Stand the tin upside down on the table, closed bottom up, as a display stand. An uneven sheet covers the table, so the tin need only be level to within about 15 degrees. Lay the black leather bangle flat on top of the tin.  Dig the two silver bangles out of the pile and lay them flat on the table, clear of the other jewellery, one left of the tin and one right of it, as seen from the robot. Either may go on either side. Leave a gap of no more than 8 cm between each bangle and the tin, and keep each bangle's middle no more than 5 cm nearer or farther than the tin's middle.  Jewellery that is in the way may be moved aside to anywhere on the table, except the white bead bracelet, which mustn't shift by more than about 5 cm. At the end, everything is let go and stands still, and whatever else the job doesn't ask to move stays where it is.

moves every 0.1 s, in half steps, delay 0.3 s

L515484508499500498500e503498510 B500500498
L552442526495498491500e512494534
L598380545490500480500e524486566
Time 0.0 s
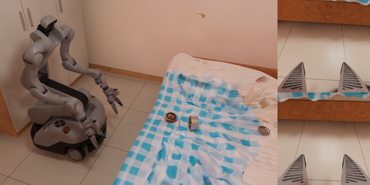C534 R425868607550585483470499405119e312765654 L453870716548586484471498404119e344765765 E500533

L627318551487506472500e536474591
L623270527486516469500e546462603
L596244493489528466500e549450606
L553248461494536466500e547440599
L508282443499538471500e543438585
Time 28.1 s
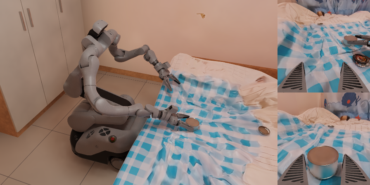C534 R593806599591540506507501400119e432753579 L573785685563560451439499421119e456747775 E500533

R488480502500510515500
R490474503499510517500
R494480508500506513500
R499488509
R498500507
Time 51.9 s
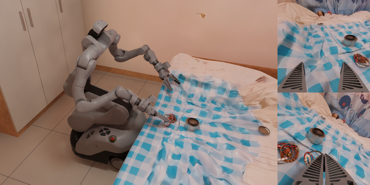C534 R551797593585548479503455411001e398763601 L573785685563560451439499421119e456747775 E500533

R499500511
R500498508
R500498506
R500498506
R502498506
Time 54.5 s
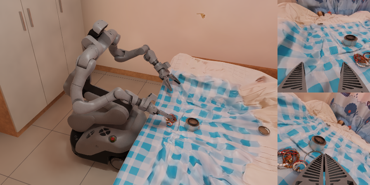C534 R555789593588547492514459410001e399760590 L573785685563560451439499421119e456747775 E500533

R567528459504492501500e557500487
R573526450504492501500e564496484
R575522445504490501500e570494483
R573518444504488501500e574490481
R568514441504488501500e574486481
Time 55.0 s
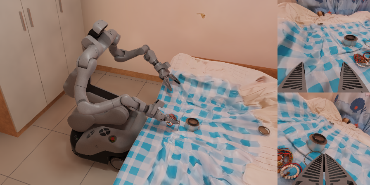C534 R567798587587550501521464409001e410760587 L573785685563560451439499421119e456747775 E500533

R560508442504488501500e574482483
R552502444504486501500e572478484
R542498447506486500500e570474483
R533494450506488500500e564474484
R524492457505490503500e557474487
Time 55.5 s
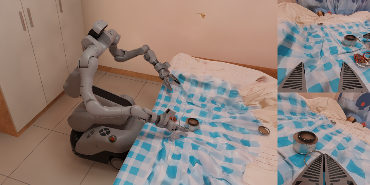C534 R583803574585552514533471410001e427756583 L573785685563560451439499421119e456747775 E500533

R517490466503490501500e549474489
R513490473503492501500e539478490
R507494481503494501500e529484493
R505496488e516490497
R503498495e506496500
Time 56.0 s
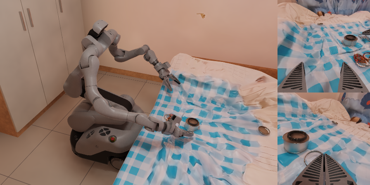C534 R588802564582552525542477412001e441750579 L573785685563560451439499421119e456747775 E500533

hold
hold
hold
hold
hold
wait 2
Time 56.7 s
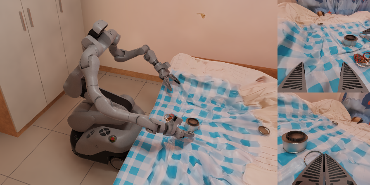C534 R589802562581552528544478413001e445748579 L573785685563560451439499421119e456747775 E500533

R500504500
R500508500
R499510498
R500510500499500498500
R500510500
R500512500
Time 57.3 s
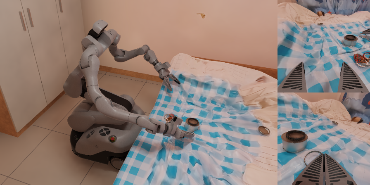C534 R589802562581552528544477413001e445748579 L573785685563560451439499421119e456747775 E500533

R498512501
R499510503
R501510502
R501512502498498501500
R500510500
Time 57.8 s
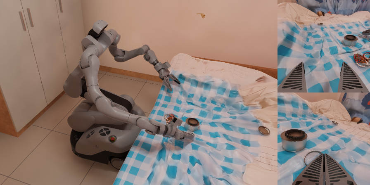C534 R589804562581551528544477413001e445749579 L573785685563560451439499421119e456747775 E500533

R500508500
R499508503
R499508504
R499510504
R499510504499500498500
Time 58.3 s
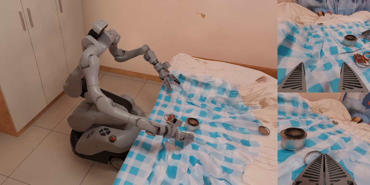C534 R589805561581551528544476414001e446748580 L573785685563560451439499421119e456747775 E500533

R499508503
R496508501
R498506501
R498506501
R498506501
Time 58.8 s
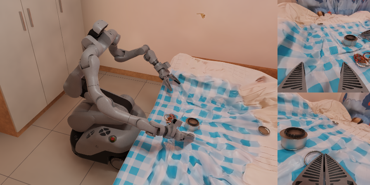C534 R590806562582550528544476414001e446749580 L573785685563560451439499421119e456747775 E500533

R498506501
hold
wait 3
R500498500500500500540
R500496500500500500540
R500488500501500502540
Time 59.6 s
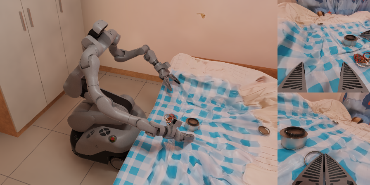C534 R589807562582550528544476414001e446749580 L573785685563560451439499421119e456747775 E500533

R499480498501502502523
R499474496503510503512
R498470494508516506500
R496472499511518507500
R497472499511520507500
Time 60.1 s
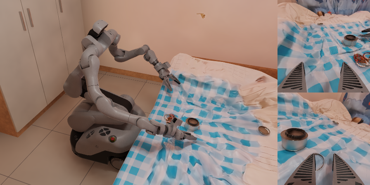C534 R590804562582551527543476413057e445749580 L573785685563560451439499421119e456747775 E500533

R498472501511520509500
R499472503511520509500
R499470503511522507500
R499470504511522507500
R498472507513520509500
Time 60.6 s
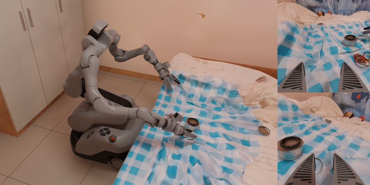C534 R589797561582555517529485405059e442751581 L573785685563560451439499421119e456747775 E500533

R500470506513520509500
R503464503511520507500
R504464507511520507500
R504476507507512502500
R503486510
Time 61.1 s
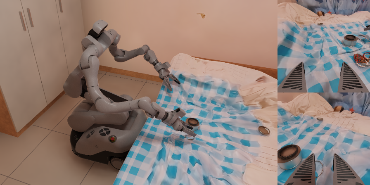C534 R589791560579560505510495401059e445752585 L573785685563560451439499421119e456747775 E500533

R501494504
hold
hold
hold
hold
